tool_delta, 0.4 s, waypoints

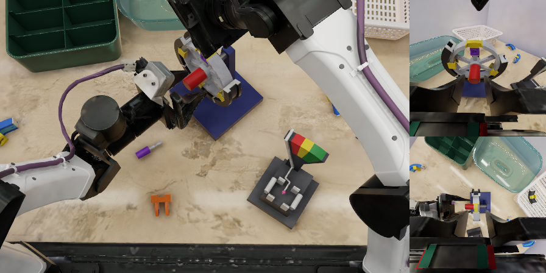R -1 567 376, -43 75 49, 75 -1 67, 48. L -31 696 348, 74 3 68, 68 -5 -74, 49. Camera 848, -1 94 33, 100 1 0

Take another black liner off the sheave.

R500500499500500500501 L506502508500503498501
